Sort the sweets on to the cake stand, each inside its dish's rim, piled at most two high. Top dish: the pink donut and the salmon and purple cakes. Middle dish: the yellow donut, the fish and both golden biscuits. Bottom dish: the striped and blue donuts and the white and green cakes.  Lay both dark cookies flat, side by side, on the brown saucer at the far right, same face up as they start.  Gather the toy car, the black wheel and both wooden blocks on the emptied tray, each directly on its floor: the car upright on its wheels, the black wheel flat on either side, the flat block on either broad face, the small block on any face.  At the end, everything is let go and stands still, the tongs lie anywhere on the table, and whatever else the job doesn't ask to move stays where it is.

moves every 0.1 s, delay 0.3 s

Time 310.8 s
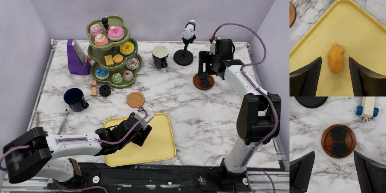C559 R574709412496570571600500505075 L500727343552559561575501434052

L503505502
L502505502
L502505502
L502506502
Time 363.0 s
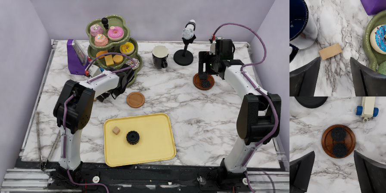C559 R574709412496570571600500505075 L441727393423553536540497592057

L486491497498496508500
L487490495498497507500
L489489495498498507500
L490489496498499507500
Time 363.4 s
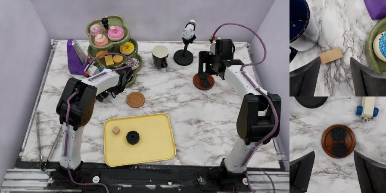C559 R574709412496570571600500505075 L439728393421552532536497593057

L491489496497499507500
L491489496497500507500
L491490496497500507500
L493494494497500505500
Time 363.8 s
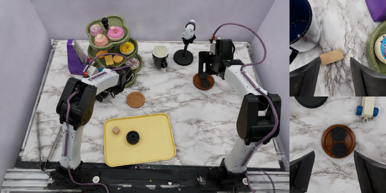C559 R574709412496570571600500505075 L438728393420552531534496594057

L495496495497500504500
L498498497
hold
hold
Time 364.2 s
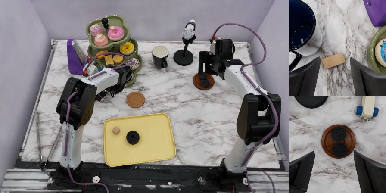C559 R574709412496570571600500505075 L437726393418548530534499594057

L501502500
L501502500
L501502500
L501501501
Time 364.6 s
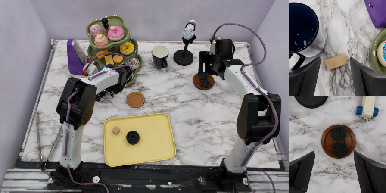C559 R574709412496570571600500505075 L436725392417547529534501594057

L501501501
L501502500
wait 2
L500510500501495499507
L500516500501491499507
L499518500500490499506
L498516496499492499500
L497511493499494498500
L499508494499496498500
L500506495499497498500
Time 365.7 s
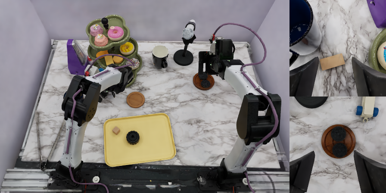C559 R574709412496570571600500505075 L436730394415546526529500596063

L500509495498498498500
L500510495498498498500
L500510495498499498500
L500511495498499498500
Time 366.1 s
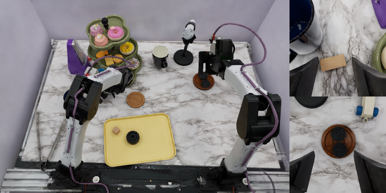C559 R574709412496570571600500505075 L436732393414545524526499597064

L500512495498499498500
L500511495498499498500
L500510494497499498500
L500508494497499498500
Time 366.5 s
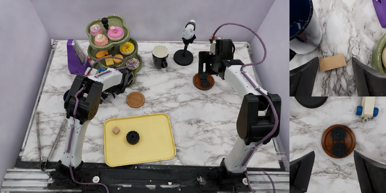C559 R574709412496570571600500505075 L436733394414546524526498597064

L500507493497499498500
L499507493497499498500
L499507493497499499500
L499506494497499499500
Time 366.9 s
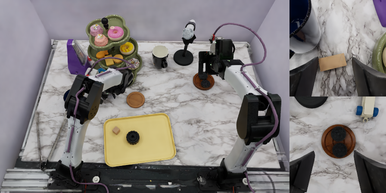C559 R574709412496570571600500505075 L436734394414546524526498597064

L500504497
L500502497
L499501498
hold
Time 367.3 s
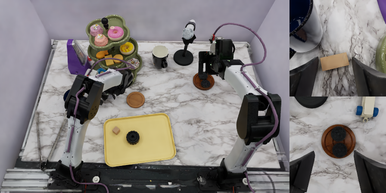C559 R574709412496570571600500505075 L436735393415547522525500597064

hold
hold
L500499499500500500460
L500499499500500500460
L500499499500500500460
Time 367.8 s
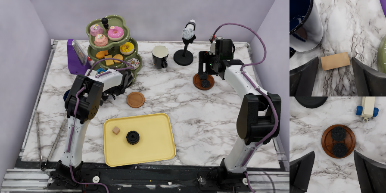C559 R574709412496570571600500505075 L436736392415548522525500597064

L500499499500500500460
L500499499500500500460
L500499500500500500460
hold
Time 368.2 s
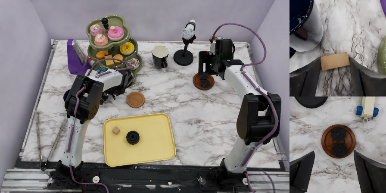C559 R574709412496570571600500505075 L436736392415548522525500597053

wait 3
L500492499
L501484499
L501472499499501500490
L502461501501502500490
L505449502503507499490
L508439503505513498490
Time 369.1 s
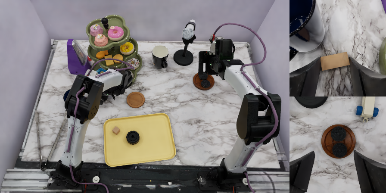C559 R574709412496570571600500505075 L435736391414547521525503597053

L512437494504520498490
L518442485504525499490
L527457479504529500490
L532468479504531501490
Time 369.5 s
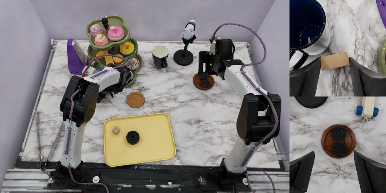C559 R574709412496570571600500505075 L435726389415548523528504596053

L532479479505531501490
L531484481505531501490
L531487482506530500490
L532488483507530499490
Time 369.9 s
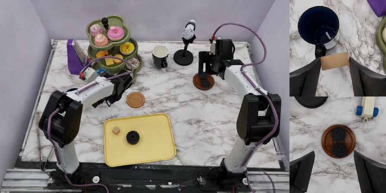C559 R574709412496570571600500505075 L440714376427550546555505583053

L534491483507530498490
L534493482506530497490
L535496482506529496490
L536497481505529496490
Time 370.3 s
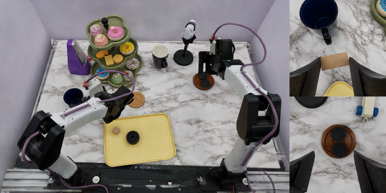C559 R574709412496570571600500505075 L445714366440550562574507567053

L536500480505529496490
L537501478504530496490
L537502477504530495490
L537502476503530495490
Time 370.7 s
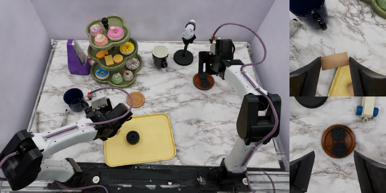C559 R574709412496570571600500505075 L451715357459549577590506543053

L538503474503529494490
L538504472503529495490
L539506469503528495490
L538507467502528495490
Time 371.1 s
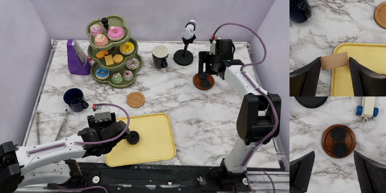C559 R574709412496570571600500505075 L458718347483549585599506516053

L531503477502520494490
L529502480502516494490
L527501482502514493490
L529502480502514493490
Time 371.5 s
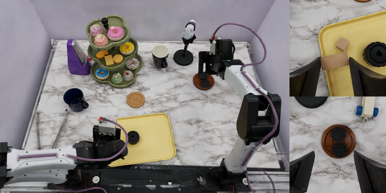C559 R574709412496570571600500505075 L466724335511550586598506484053

L526502482502512493490
L522497489501507492490
L520496491501504491490
L519495492502503491490
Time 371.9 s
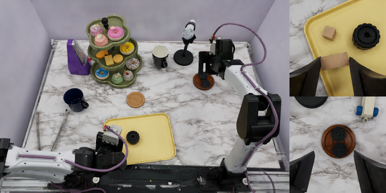C559 R574709412496570571600500505075 L469726330521550584595507471053

L519496491502504492490
L518497492502504492490
L517496494502503492490
L518495494502502491490
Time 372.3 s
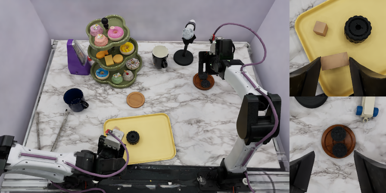C559 R574709412496570571600500505075 L472728325528551581593507464053

L518494494502502491490
L517493496502501491490
L515491499503500491490
L514490500503500491490
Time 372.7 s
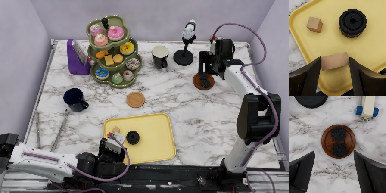C559 R574709412496570571600500505075 L473729324530552580592507461053

L513490501503500492490
L513491501503500492490
L513490501503500492490
L512491500502500493490
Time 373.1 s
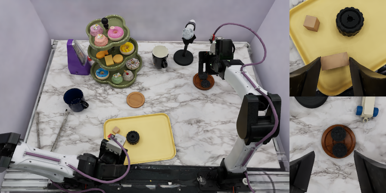C559 R574709412496570571600500505075 L474730323531552580592506460053

L509493500502500495490
L506495500501500497490
L504497500
L502499500
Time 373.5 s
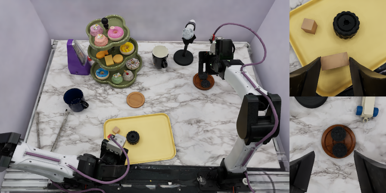C559 R574709412496570571600500505075 L476728323534549581592503460053

hold
hold
hold
hold
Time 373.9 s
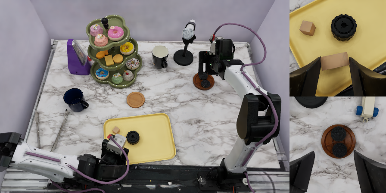C559 R574709412496570571600500505075 L477728323535547581592501460053

L500504500
L500509500
L500513500
L499516500
L498516500
L499511500
L499510500
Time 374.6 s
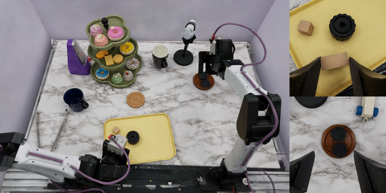C559 R574709412496570571600500505075 L477729323535547581592501460053

L498511500
L497510500
L497509500
L498508500
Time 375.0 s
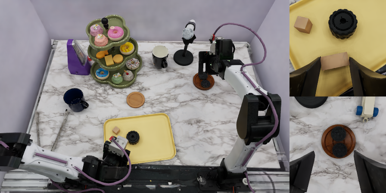C559 R574709412496570571600500505075 L478732323534547581592501460053

L497507500
L496506500
L496505501
L496504501
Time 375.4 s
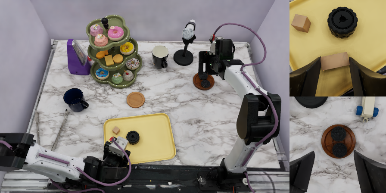C559 R574709412496570571600500505075 L478734323534547581592501460053

L496505501
L495505501
L495504500
L497502500
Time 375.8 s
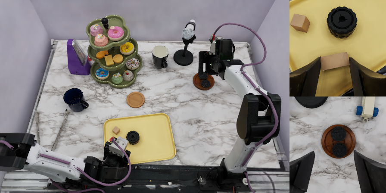C559 R574709412496570571600500505075 L478734323535547581592500460053

hold
L499501500499500500514
L499501500499500501514
L499502499499500501513
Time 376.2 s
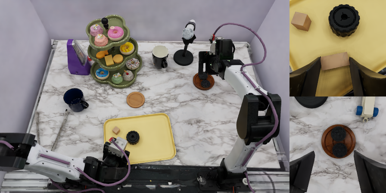C559 R574709412496570571600500505075 L477735323535547581592501460053

hold
hold
hold
hold
